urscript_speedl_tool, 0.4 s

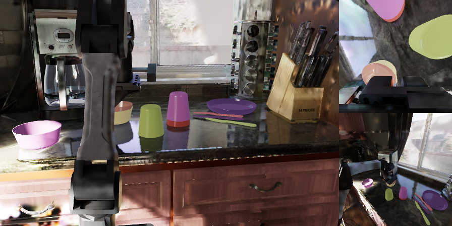R -182 228 886, -1 98 20, 3 20 -98, 0. Camera 298, 0 27 96, 100 0 0

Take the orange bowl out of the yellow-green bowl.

speedl(in_tool([0.000, -0.027, -0.110, 0.03, 0.00, 0.00]), a=5)
rq_move(255)
